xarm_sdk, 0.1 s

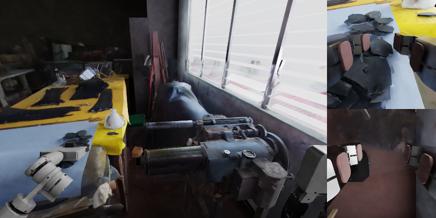R 363 -446 77, 0 0 -100, -5 -100 0, 101. L 835 515 29, 87 22 -45, 17 -97 -15, 57. Base. Head 0 23. Camera 49 0 599, 92 0 -38, 0 -100 -1
right.set_servo_cartesian([362.8, -445.8, 77.3, -179.9, 0.0, -2.8])
right.set_gripper_position(850)
left.set_servo_cartesian([835.5, 515.3, 28.8, -161.1, -61.6, -6.9])
left.set_gripper_position(476)
base.move(0.0, 0.0, 0.0)
head.move(0.0, 22.6)

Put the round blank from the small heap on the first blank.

right.set_servo_cartesian([362.7, -445.9, 77.2, -179.9, 0.0, -2.7])
left.set_servo_cartesian([832.8, 514.2, 29.0, -161.2, -61.6, -9.8])
left.set_gripper_position(474)
